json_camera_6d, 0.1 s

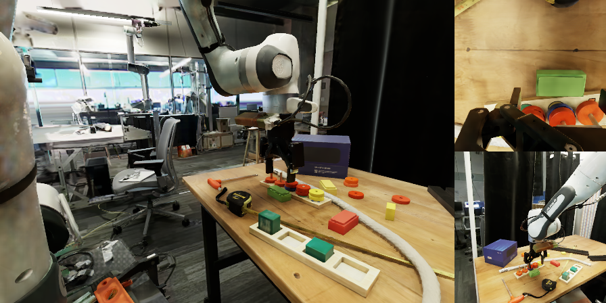R 139 71 599, 3 98 20, -44 -17 88, 81. Camera 261, -3 -98 -21
{"arm": {"position": [0.139, 0.071, 0.599], "rotation": [-0.899, 0.109, -0.424, -0.437, -0.168, 0.884], "gripper": 0.081}}

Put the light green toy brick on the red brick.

{"arm": {"position": [0.142, 0.085, 0.612], "rotation": [-0.898, 0.117, -0.424, -0.438, -0.173, 0.882], "gripper": 0.081}}
